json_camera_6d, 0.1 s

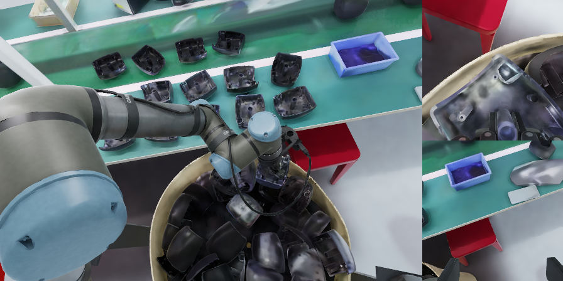R 596 -74 318, 15 -13 98, 98 14 -13, 87. L 218 98 808, 31 43 85, 47 70 -53, 19. Camera 766, -10 -39 -91
{"right": {"position": [0.596, -0.074, 0.318], "rotation": [0.126, -0.981, -0.145, 0.981, 0.145, -0.129], "gripper": 0.087}, "left": {"position": [0.218, 0.098, 0.808], "rotation": [0.825, -0.565, -0.018, 0.470, 0.703, -0.534], "gripper": 0.019}}

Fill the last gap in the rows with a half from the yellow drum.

{"right": {"position": [0.596, -0.074, 0.318], "rotation": [0.126, -0.981, -0.145, 0.981, 0.145, -0.129], "gripper": 0.087}, "left": {"position": [0.217, 0.093, 0.798], "rotation": [0.824, -0.566, -0.021, 0.469, 0.703, -0.534], "gripper": 0.000}}
